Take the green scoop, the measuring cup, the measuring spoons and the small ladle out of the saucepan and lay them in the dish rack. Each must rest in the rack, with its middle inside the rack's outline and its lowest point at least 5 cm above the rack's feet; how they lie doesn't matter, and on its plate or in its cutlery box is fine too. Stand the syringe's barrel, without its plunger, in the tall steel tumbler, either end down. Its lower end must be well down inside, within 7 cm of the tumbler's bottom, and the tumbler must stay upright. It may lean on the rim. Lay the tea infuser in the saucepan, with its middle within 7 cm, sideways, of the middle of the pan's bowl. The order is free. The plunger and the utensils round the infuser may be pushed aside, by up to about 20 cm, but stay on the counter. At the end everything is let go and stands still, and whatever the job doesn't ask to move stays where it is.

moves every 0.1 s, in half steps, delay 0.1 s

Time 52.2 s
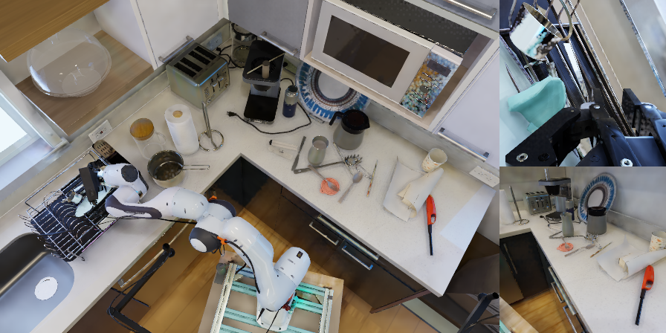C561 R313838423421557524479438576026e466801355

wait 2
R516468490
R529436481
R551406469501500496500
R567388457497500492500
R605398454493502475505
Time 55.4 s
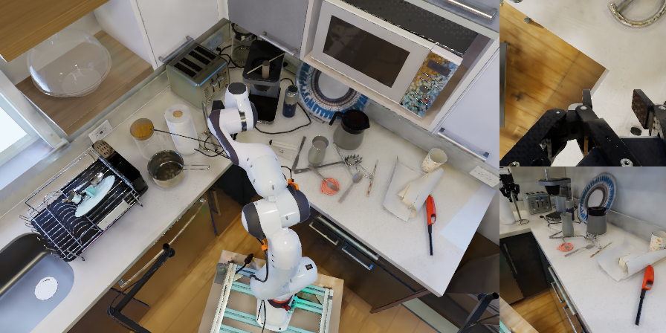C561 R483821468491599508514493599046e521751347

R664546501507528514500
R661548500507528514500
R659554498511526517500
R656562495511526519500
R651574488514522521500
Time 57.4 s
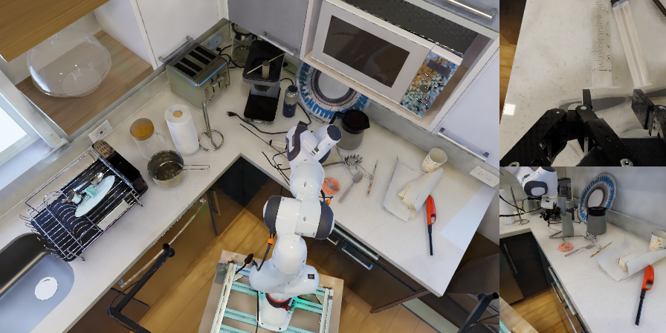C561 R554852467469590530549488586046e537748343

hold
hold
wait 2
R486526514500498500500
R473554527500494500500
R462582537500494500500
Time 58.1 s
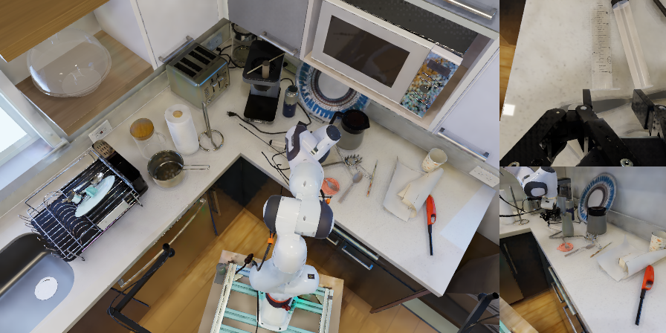C561 R553853468468590530549488587046e537749345

R460600544499494498500
R470590541
R477572538
R487548534
R492532531
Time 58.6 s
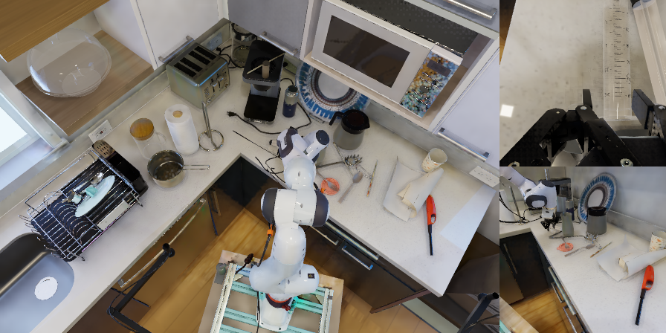C561 R546870472469590529546488588046e536754354

R494518525
R495512521
R498504518
R499500515
R499498515501498502460
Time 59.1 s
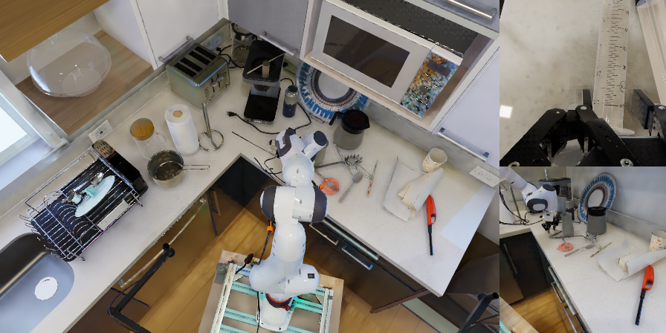C561 R545874474469590529546488588046e536756358

R500496513501498502460
R500498513501498502460
R499498509501498502466
R499500504501498502470
R499500503499500503470
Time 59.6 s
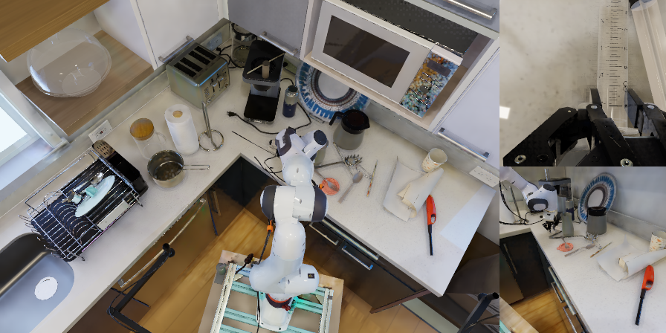C561 R545873476468590530546487588030e536756359

R499500498498500501470
hold
R499500496
R499500496
R499500496
hold
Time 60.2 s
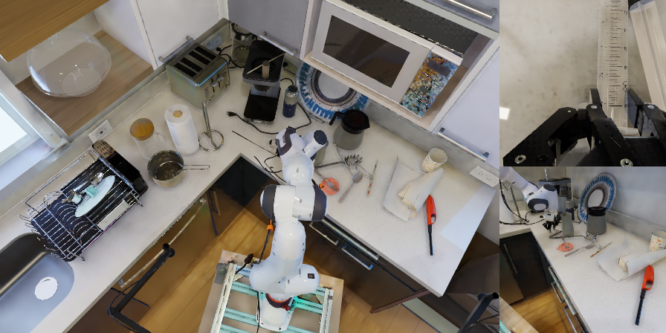C561 R545873476468590530546487588030e536757359

hold
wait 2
R497466492
R493434487
R498392482506492494490
R503362473510486488490
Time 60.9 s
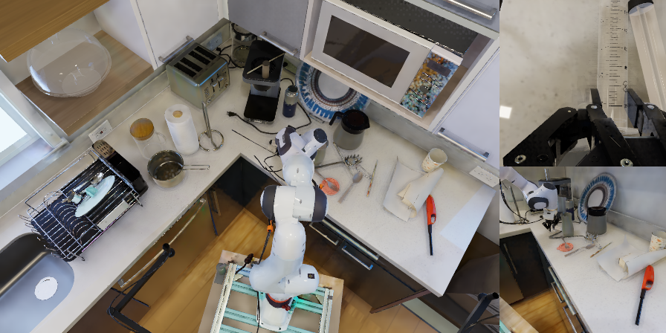C561 R544869476468590529544487589030e536755356

R518350466518470474490
R529354458524458462490
R538370450527446452490
R540386445528440448490
R543396448527438446490
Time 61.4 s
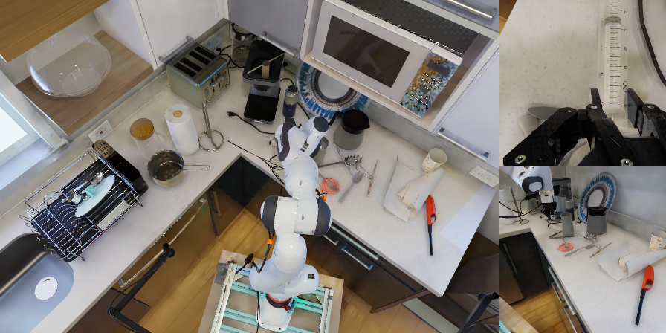C561 R550845474480592534520470593030e536748343

R545402454527436444490
R548402457526436442490
R549402459523434441490
R551400458520434438490
R553398458518434436490
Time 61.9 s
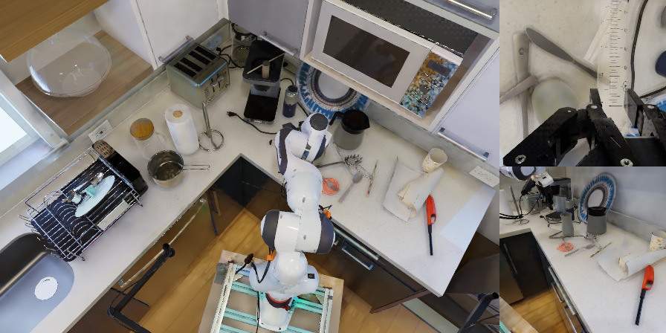C561 R560826469499591541470461587030e535744329

R555398457516436437490
R555398457513436436490
R555400457509436435490
R554402460506436434490
R543416466504442441490
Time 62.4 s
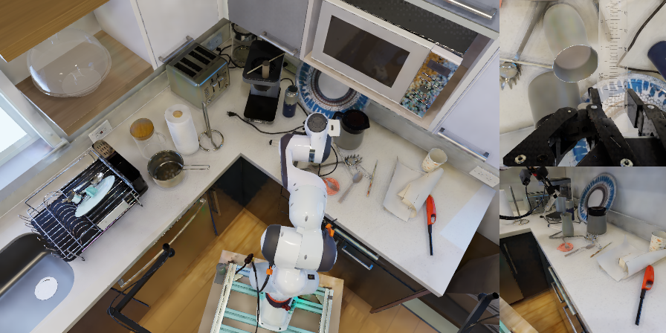C561 R574804462521585549424482563030e535742316

R533428469503450450490
R516456479503464467490
R502478487504476482490
R494494494505484490490
R490500497506488494490
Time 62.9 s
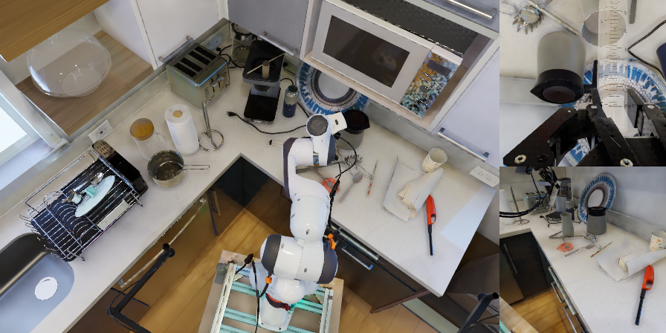C561 R579795459528581552413499549030e535742309

R491500499507490495490
R491498499507490495490
R492498496505492496490
R494496494504494499490
R494496496
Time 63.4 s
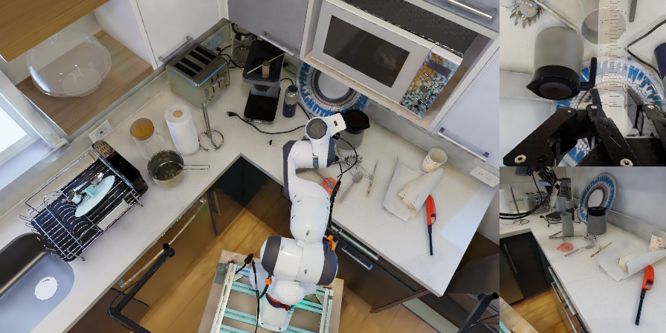C561 R579795459528579555411500545030e535742308

R495498498
R496500501
R497502503
R499502504
R499500504
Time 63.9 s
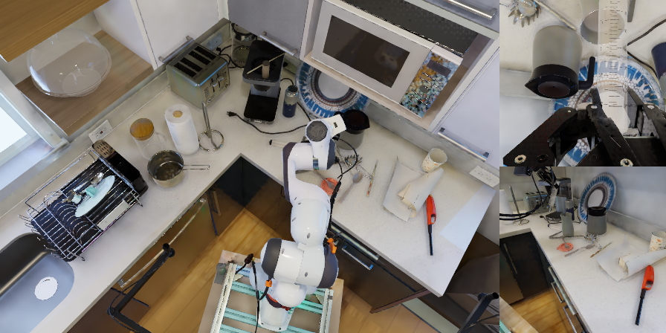C561 R578795458527578556410500544030e535742307

R501500504
R501500504
R501500504
R499500504
R499500504
R499500504
R499500504
R499500504
R499500504
R501500504
R501498504
R501498504
R501498504
hold
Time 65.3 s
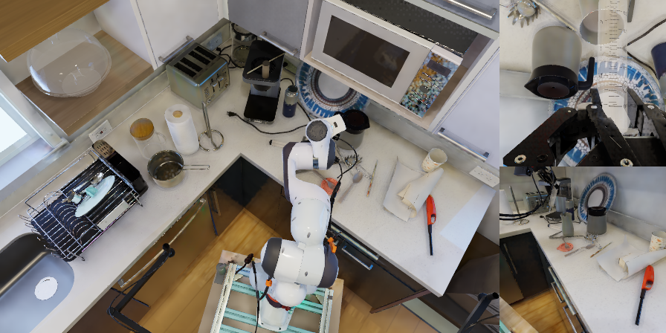C561 R578795458527579556410500544030e535742307

hold
hold
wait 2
R511504536511486494490
R525508576522472490490
R539524614537472485490
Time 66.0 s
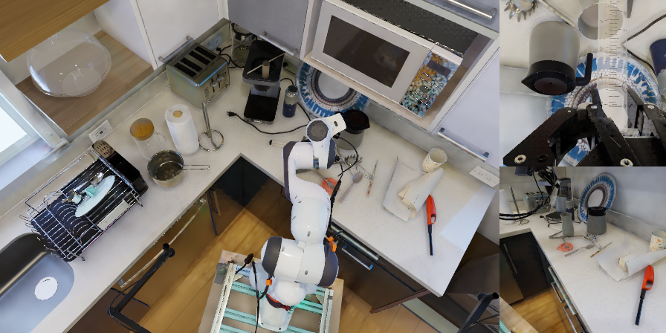C561 R579794463525575561408499539030e536742311

R548542634546480479490
R530582591533488484490
R511614543517494489490
R494626502507496495490
R489622476
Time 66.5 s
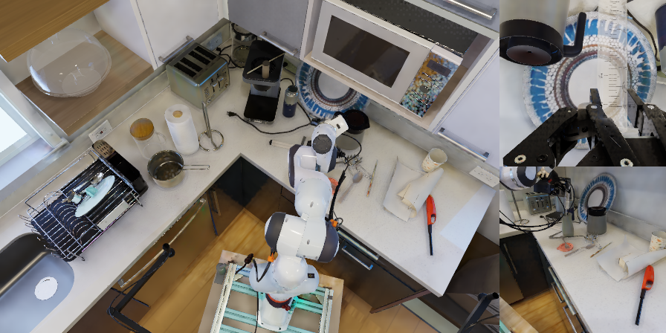C561 R585806479525560576405500531030e538743327

R488616466
R485614463
R484596467
R484578472
R481558477
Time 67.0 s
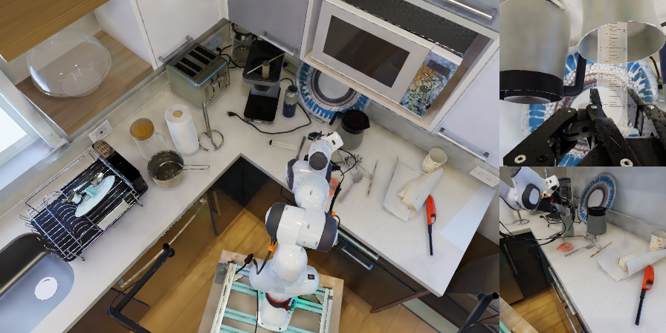C561 R585828476525559577405500531030e539746335

R482546481
R486528484
R488516485
R489506487500498500518
R489502487500498500518
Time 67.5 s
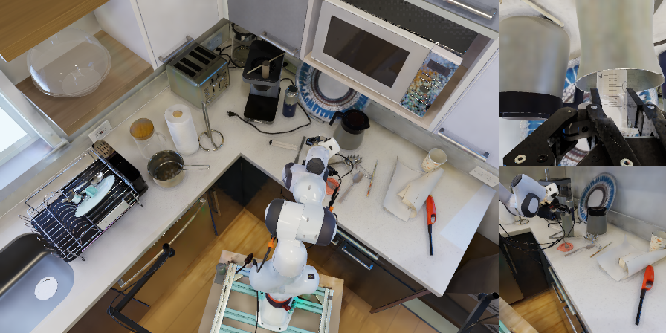C561 R585834475525559577405501531030e538747339

R489500487500498500518
R489500487500498500512
R489500487
R492500488
R494498489
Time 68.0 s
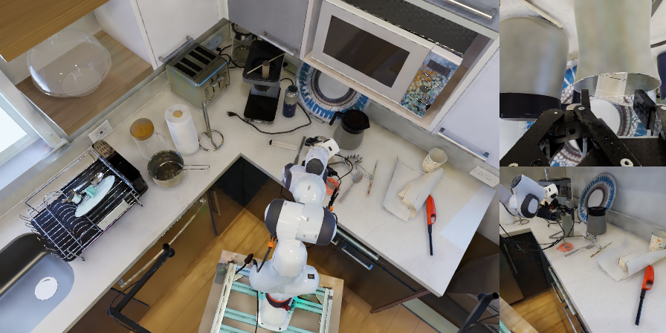C561 R584835475525559577405501531048e538747339

R497496492
R500496494
R501498497
hold
hold
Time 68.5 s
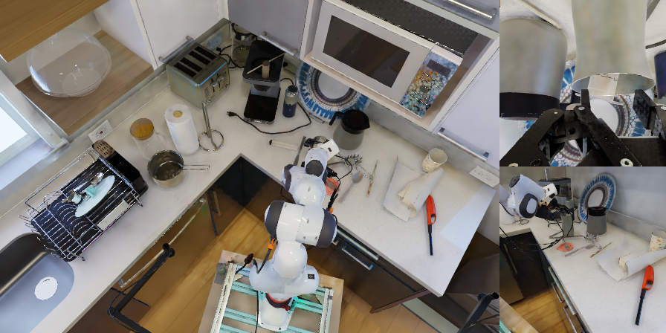C561 R583834473525559577405500530048e538746337

hold
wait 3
R494480479492500503500
R486458454487500505500
R488438426477496506500
R492422401468492505500
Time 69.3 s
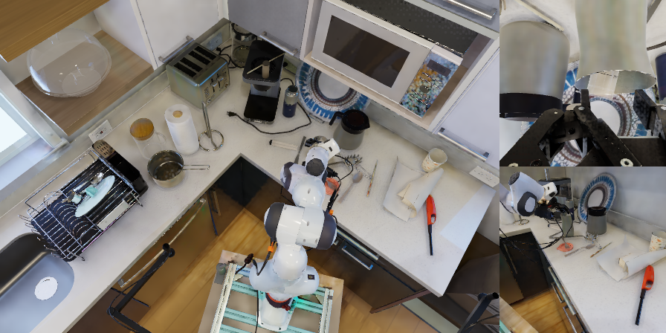C561 R583832471524562575405500531048e538745333

R541442394456480497491
R582468396450468490491
R615498412448456491487
R630514436449450493494
R639530461454442495491
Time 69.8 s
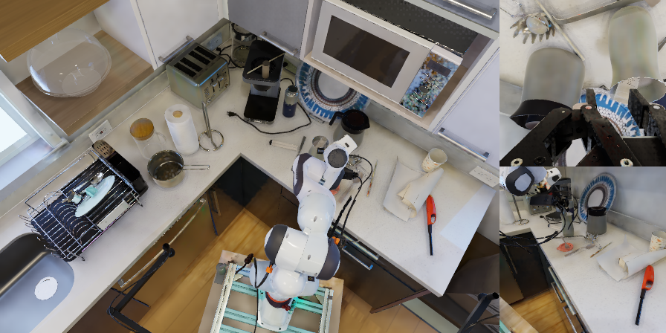C561 R597826450514582555401510509033e539742317

R645542478456438497500
R652562497466436499495
R657576512475436501500
R661590523482436502500
R666600525486436503500
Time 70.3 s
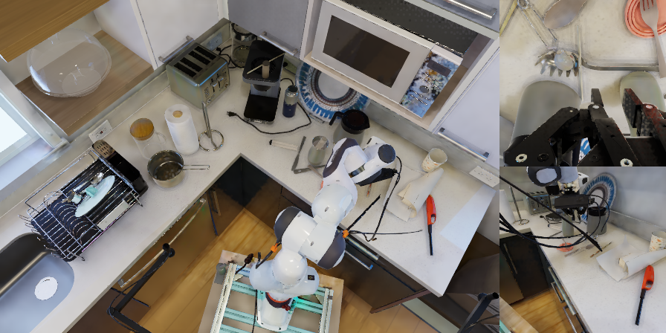C561 R620835442490591541406505466028e547747331

R663600527491440503500
R656598525493444505500
R630586526495452504500
R611572524495460504500
R576548522496476501500
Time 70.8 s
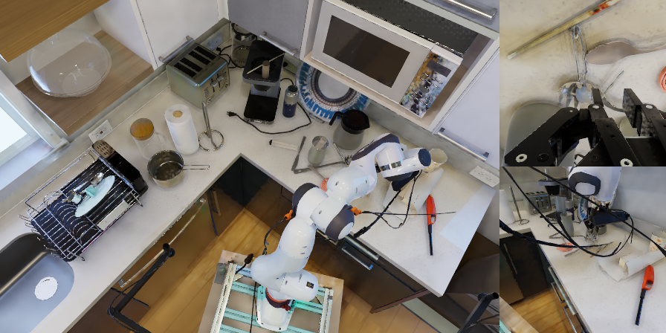C561 R641849442474590535422501438028e560759354

R550528520496486499500
R529512517495494498500
R519504512495498498500
R515504507495500498500
R516508503493502498500
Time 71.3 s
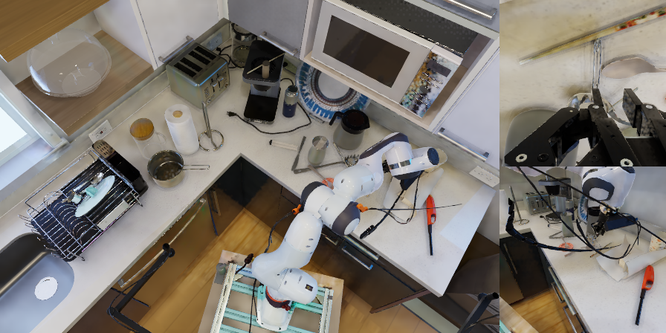C561 R647852445470590533428501431028e567768360

R517510500493502498500
R514510497493502498500
R509508497494504500500
R505502496
R502498495
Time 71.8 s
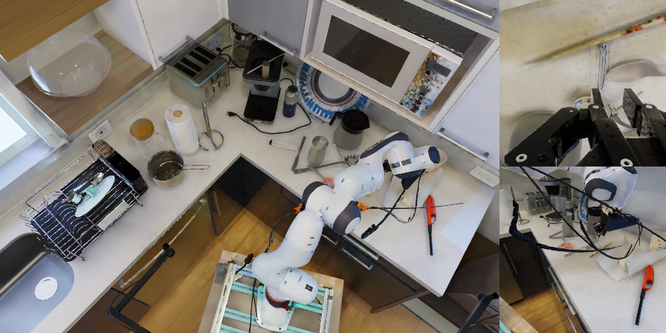C561 R649854446470590531427500431028e569770361

R501496496
R499498496
R497498497
R497500497
R496500499
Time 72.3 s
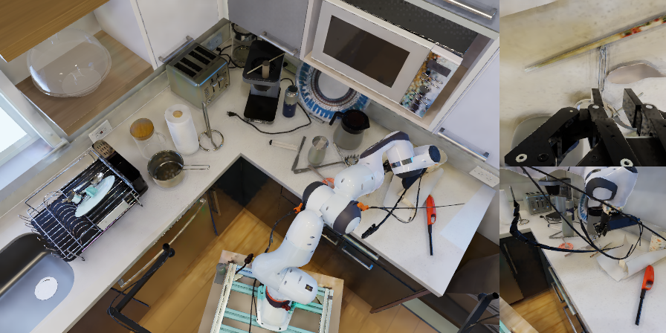C561 R649854445471591530427499432028e569770361

R496500499
R496500499
R496500499
R496500499
R496500499
R496500499
R496500499
R496500499
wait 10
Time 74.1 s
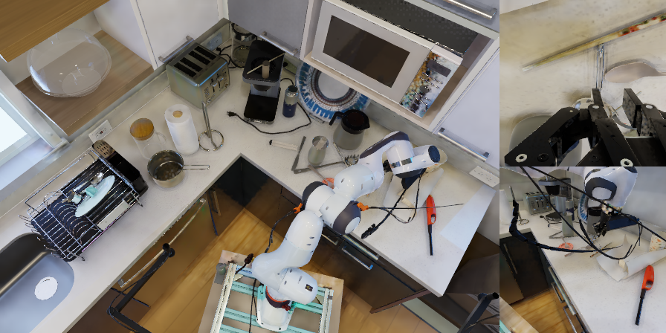C561 R648854445470591530427499432028e569770361

hold
R498526513501496497500
R494552525501494497500
R489576534501492497500
R490592538501492497500
R495586534501494497500
R499572528
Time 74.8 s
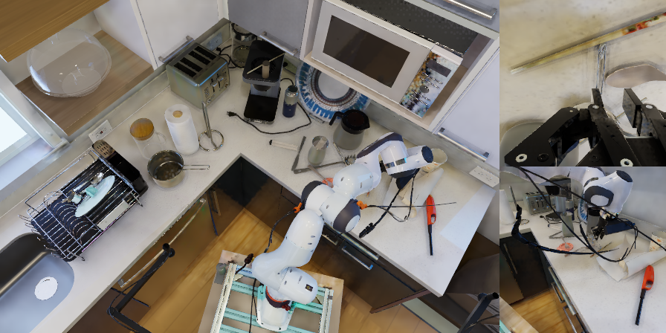C561 R644864449469591528429497430028e569772363

R504554524
R506540521505498496500
R507530521506500498500
R509524518506500498500
R511518517506500498500
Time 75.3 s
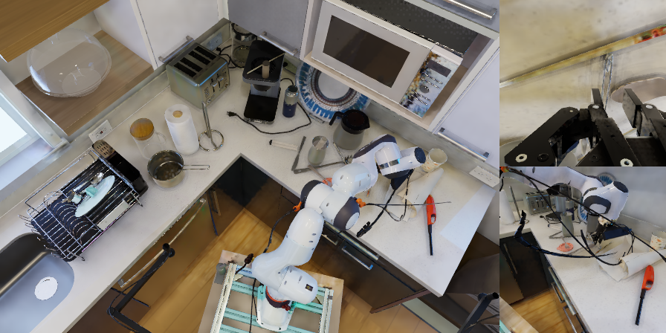C561 R642870450469591527429497429028e569774365

R512516515506500498500
R512514515506500498472
R512514515506500498472
R512514515506500498475
R510512511506498498484
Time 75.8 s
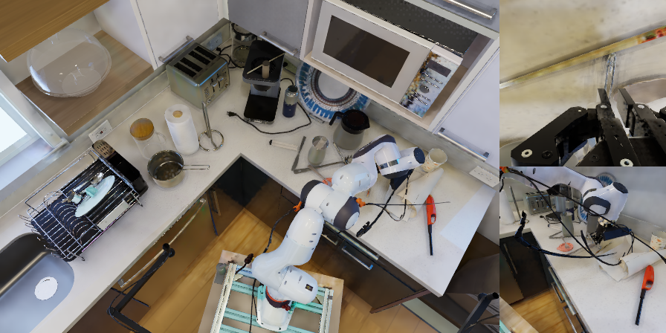C561 R643871451470591528429498430011e569775366

R509508507504498499493
R508508504
R507508502
R507508502
R506508500
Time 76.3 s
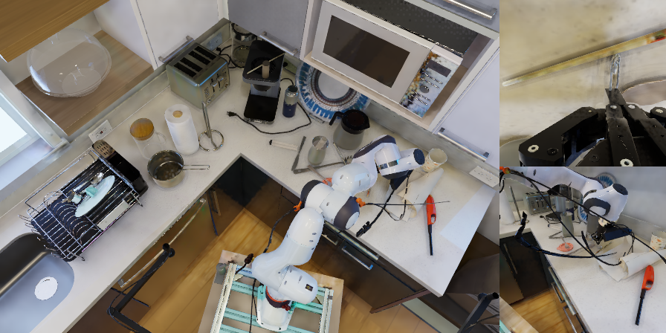C561 R643871452470591530429500429002e569775366

R506508500
R506508500
R506508500
R506506500
R506506500
R504506501
R504506501
R504506501
R504506501
R504506499
R504506499
R504484499
R504460499
R501432497
R498408494
R462390471496498499498
R425378446494496500498
R382380419493494498498
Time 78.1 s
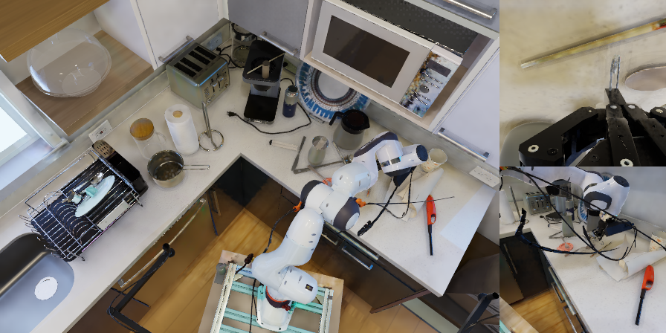C561 R644861453473591531431504428002e566770362

R345386398493494498498
R325396384493494498498
R316404377495494498498
R312410378497494497498
R311414381499494496498
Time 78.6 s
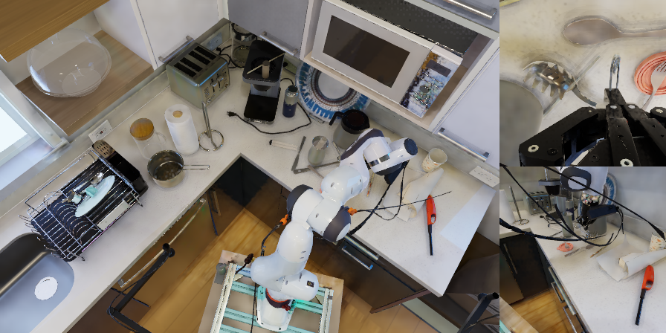C561 R624845442475593526435504424002e553754347

R307418399498492494498
R302422416500492494498
R301430448499492492498
R303440471499492490498
R313452501498494488498
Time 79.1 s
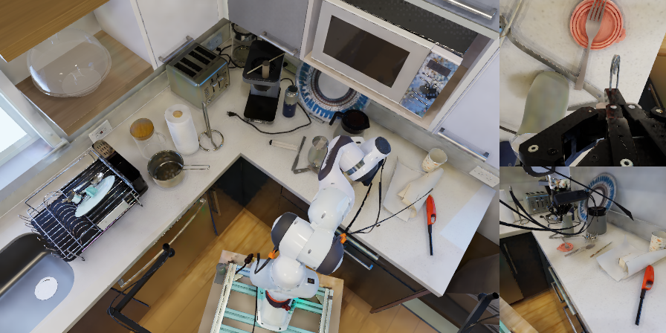C561 R591831432476594523441505419002e541743320

R324462525498494488498
R338470545496496489498
R349476558496496489498
R359476568496496489498
R364474578496496489498
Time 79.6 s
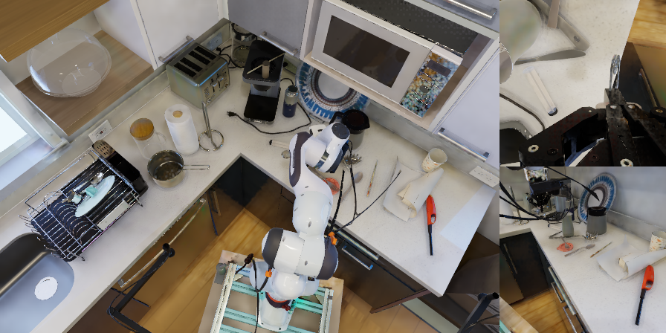C561 R556825441479595521447507415002e535742314

R368472588494496489498
R369472596493496487498
R368472600493498487498
R368472600493498487498
R365472597492496488498
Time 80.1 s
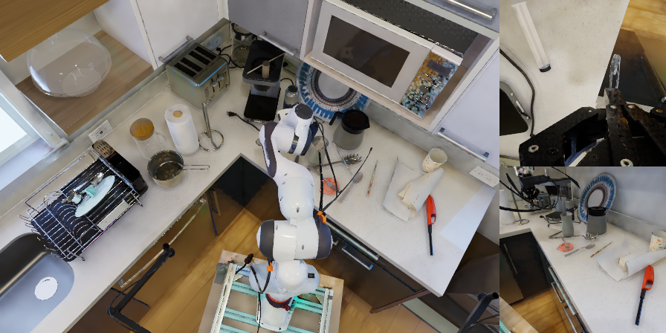C561 R527821458482596520452509412002e532743326

R363472592492496488498
R357472577489494487498
R352472561489494487498
R347476536490494484498
R343478514490494484498
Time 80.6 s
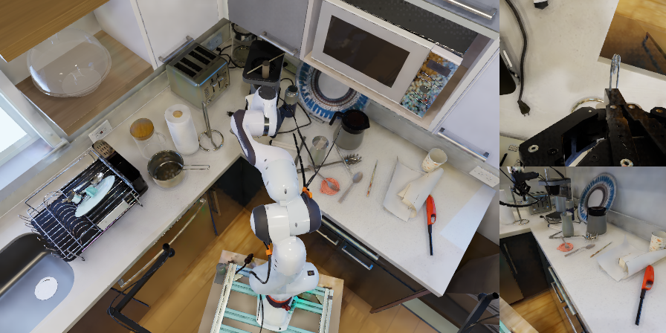C561 R494818474485597516460509409002e526748343

R345482483489494483498
R348482461489494483498
R354484442491494482498
R358486430494492483498
R362488424494492483498
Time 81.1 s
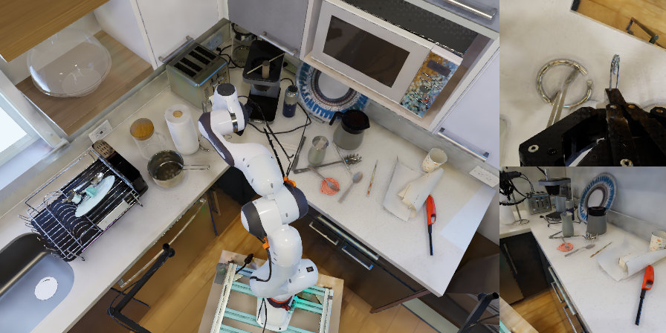C561 R460819467489599511469507405002e518753351

R365490421493494481498
R364500430493494481498
R361510439494496483498
R359528455495496485498
R358540466496498484498
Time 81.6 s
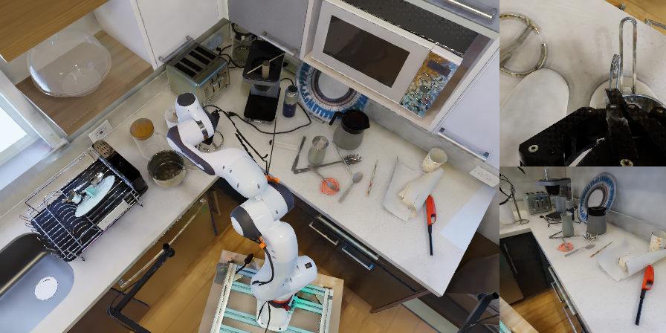C561 R433821454494600507477505403002e509757353

R367546479497498486498
R374546488497500486498
R399534498498502488498
R420522503500504489498
R457502509501506491498
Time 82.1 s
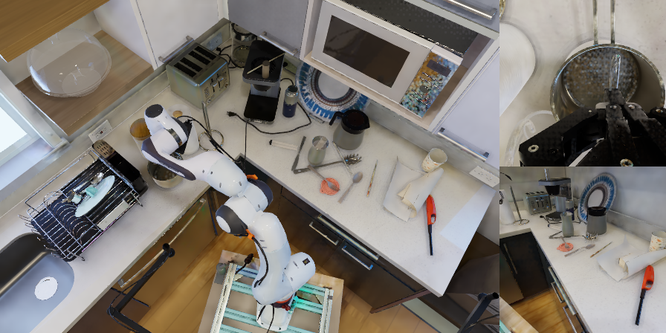C561 R406833447498600503483503401002e495769361

R484488510502506493498
R503478509502508493498
R513472506504508492498
R515472501504506492498
R514476497503506490498
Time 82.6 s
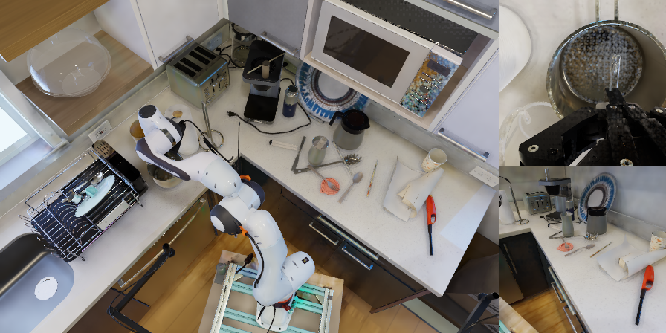C561 R401835449498600503483503401002e489777364

R511482496502506493498
R505490496502504495498
R501498497
hold
hold
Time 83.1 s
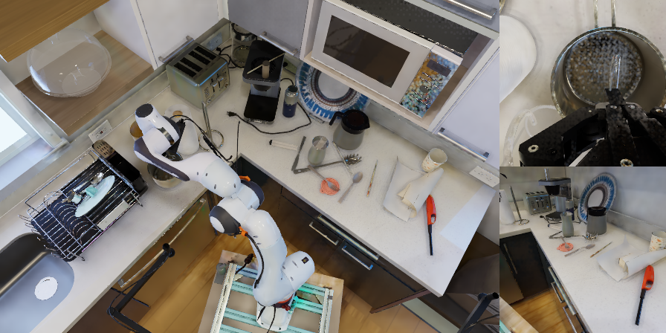C561 R402832448501600504481505402002e488777363

hold
hold
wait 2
R507526495
R511556490501500497498
R511582490
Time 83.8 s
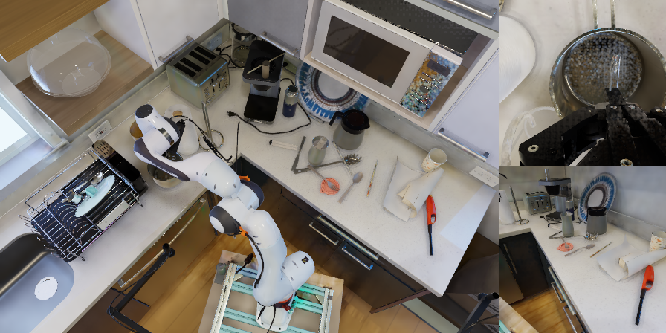C561 R403834448502600504481504402002e488777364

R512594492
R512590492
R513582493
R513562493
R511548496
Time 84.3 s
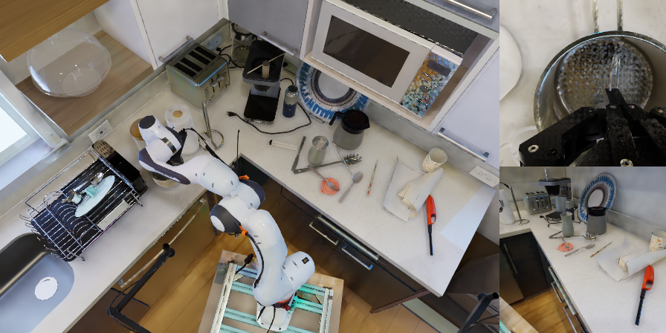C561 R403851447504600503481504402002e489777364

R511536496
R509530497
R508520497
R508512499
R508504499503500501526
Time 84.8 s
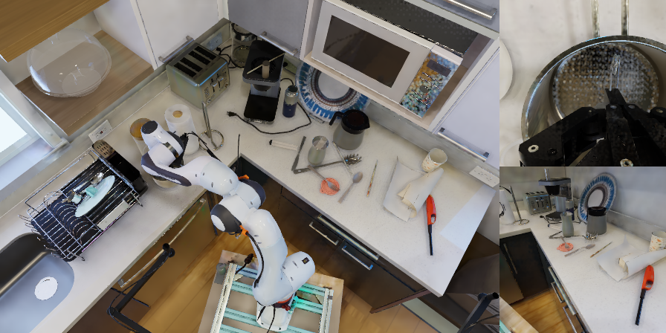C561 R403857447504600503481504402002e490777365

R508502499503500501526
R506500500503500501525
R508502499503500501516
R509502497501500502507
R509502495
